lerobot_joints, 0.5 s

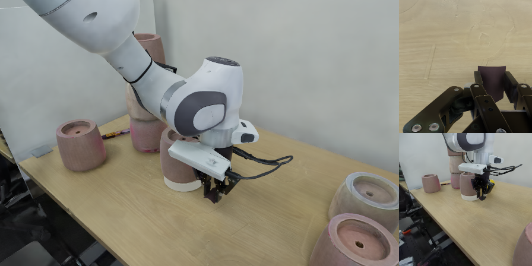R joints -6 9 -6 -135 4 142 -15, 490 -107 71, -4 2 -100, 1 100 2, 31. Camera 76 -368 556, 69 50 -52, 59 -81 0
{"j1.pos": -5.7, "j2.pos": 8.7, "j3.pos": -6.5, "j4.pos": -134.6, "j5.pos": 3.6, "j6.pos": 141.7, "j7.pos": -15.3, "grip.pos": 36}

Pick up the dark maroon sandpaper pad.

{"j1.pos": -5.3, "j2.pos": -3.2, "j3.pos": -5.9, "j4.pos": -133.3, "j5.pos": 0.6, "j6.pos": 130.9, "j7.pos": -11.8, "grip.pos": 0}
